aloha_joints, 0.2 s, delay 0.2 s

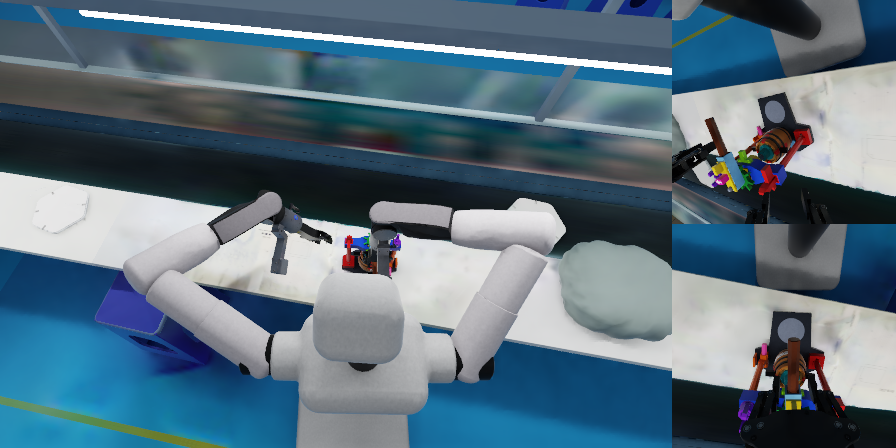R joints 126 27 -121 -113 20 -18 67, 309 -55 254, 0 0 -100, -1 100 0, 34. L joints -125 54 133 -106 26 -50 -16, 377 112 267, 5 -53 -84, 28 82 -50, 40. Camera -113 34 1297, 47 3 -88, 2 -100 -2
[-2.187, 0.943, 2.322, -1.854, 0.455, -0.876, -0.273, 0.57, 2.192, 0.466, -2.120, -1.965, 0.347, -0.315, 1.163, 0.49]

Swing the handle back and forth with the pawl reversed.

[-2.165, 1.108, 2.327, -1.903, 0.080, -0.740, -0.581, 0.57, 2.251, 0.435, -2.185, -1.968, 0.372, -0.334, 1.102, 0.47]
